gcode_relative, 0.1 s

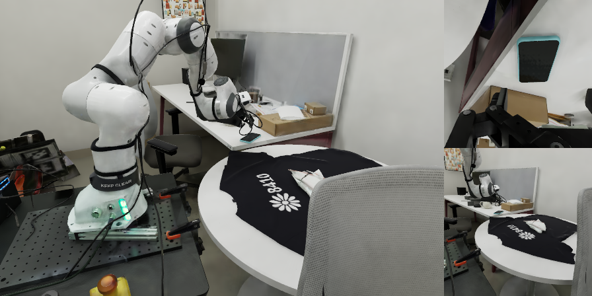R 607 497 105, 50 38 -78, -59 81 1, 88. Camera 79 -732 576, 28 86 -41, 95 -31 0

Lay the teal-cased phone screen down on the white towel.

G91 G1 X2.5 Y2.2 Z-8.9 A0.4 B-0.6 C0.3 S87.8
